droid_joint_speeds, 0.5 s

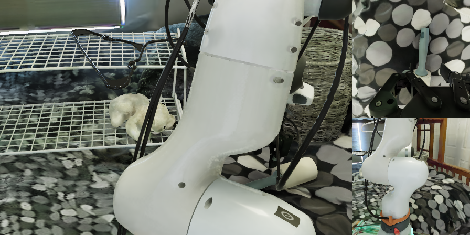R joints 1 22 13 -122 -8 144 49, 552 152 411, -2 2 -100, 49 87 1, 60. Camera -400 -218 1081, 73 48 -49, 55 -83 0

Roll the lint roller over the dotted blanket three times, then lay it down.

[0.00, 0.00, 0.00, 0.00, 0.00, 0.00, 0.00, 0.33]
